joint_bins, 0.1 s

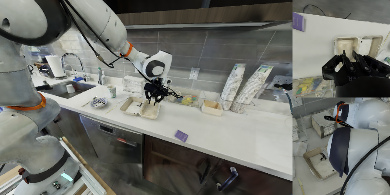R joints -55 14 34 -113 2 120 -39, 545 -192 125, 0 17 -99, -28 95 16, 34. Camera 35 -461 492, 74 47 -49, 55 -84 3

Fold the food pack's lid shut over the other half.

129 132 125 132 127 127 126 97
